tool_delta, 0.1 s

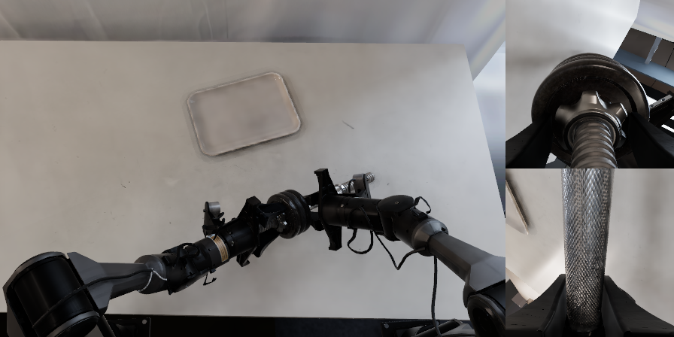R 99 827 279, -65 70 31, 20 55 -81, 25. L 39 794 240, 78 40 48, 14 -86 50, 58. Camera 930, -1 91 41, 100 1 0

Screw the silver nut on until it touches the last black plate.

R497492497502498499475 L500500500500500500495
